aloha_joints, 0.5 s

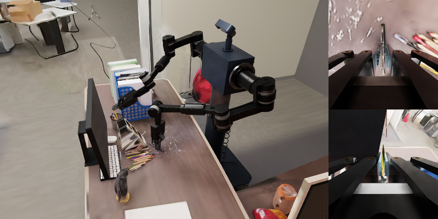R joints -10 97 -40 29 76 70, 714 -224 187, 68 -41 -61, -33 -91 25, 5. L joints 15 98 -31 98 -77 21, 497 86 17, 1 -3 -100, 87 50 -1, 13. Camera 868 1242 1154, -28 -78 -56, -94 34 0
[0.253, 1.710, -0.534, 1.710, -1.345, 0.364, 0.15, -0.180, 1.685, -0.694, 0.513, 1.328, 1.227, 0.06]

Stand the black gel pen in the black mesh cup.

[0.246, 1.703, -0.546, 1.707, -1.351, 0.360, 0.00, -0.235, 1.668, -0.709, 0.465, 1.309, 1.260, 0.01]
